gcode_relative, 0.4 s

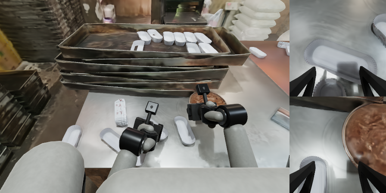R 477 -164 103, 68 7 -73, 11 -99 0, 63. L 410 37 72, 65 -24 -72, -36 -93 -1, 64. Base. Camera 63 60 606, 71 1 -71, 0 -100 -1

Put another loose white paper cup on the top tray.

T1 G91 G1 X0.0 Y0.0 Z0.0 A0.0 B0.0 C0.0 S64.7
T2 G91 G1 X0.0 Y0.0 Z0.0 A0.0 B0.0 C0.0 S64.9
M100 (base) -18.8 5.7 1.5
